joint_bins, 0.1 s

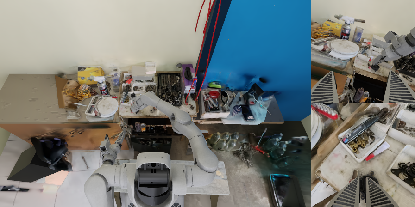R joints 18 4 -79 -48 93 -54 -30, 611 169 42, 36 26 -90, 57 -82 -1, 12. L joints 126 -18 -9 -163 -16 24 -14, 332 264 186, 92 0 -39, 13 -94 30, 119. Camera -146 -9 1354, 52 0 -85, 0 -100 0

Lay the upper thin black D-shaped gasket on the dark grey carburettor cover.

129 127 129 126 130 127 126 28 128 128 128 128 128 128 128 253
